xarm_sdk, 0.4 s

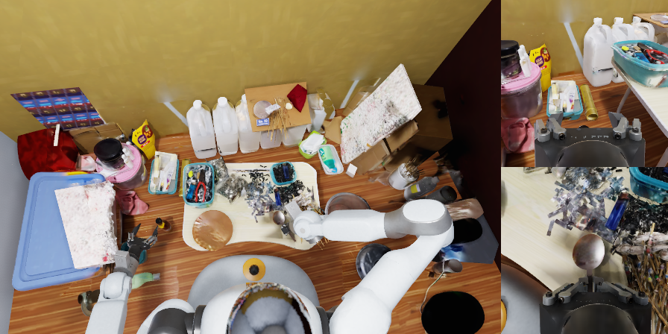R 365 -137 328, 22 14 -97, 54 -84 0, 9. L 370 451 310, 86 -12 -50, -14 -99 0, 75. Camera 46 39 1593, 43 -2 -90, 0 -100 2
right.set_servo_cartesian([364.6, -137.4, 328.5, 180.0, -14.9, 32.4])
right.set_gripper_position(71)
left.set_servo_cartesian([369.6, 450.5, 310.5, 179.8, -60.0, -7.9])
left.set_gripper_position(622)

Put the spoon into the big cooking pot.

right.set_servo_cartesian([372.2, -185.9, 367.7, 179.8, -15.1, 28.4])
right.set_gripper_position(0)
left.set_servo_cartesian([369.6, 450.3, 310.5, 179.8, -60.0, -7.9])
left.set_gripper_position(630)
